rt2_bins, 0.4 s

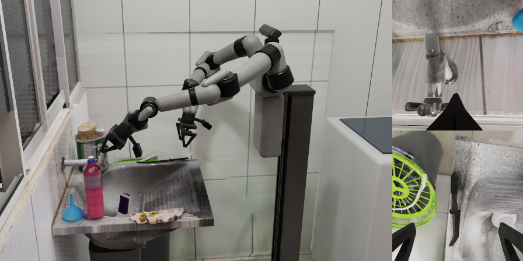R 358 -6 92, 20 3 -98, -13 99 0, 89. L 670 278 179, 73 -6 -68, 8 100 0, 0. Camera 467 1803 804, -9 -94 -34, -100 9 0

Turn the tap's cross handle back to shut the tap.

0 128 128 128 128 128 128 0 120 126 139 128 128 128 255
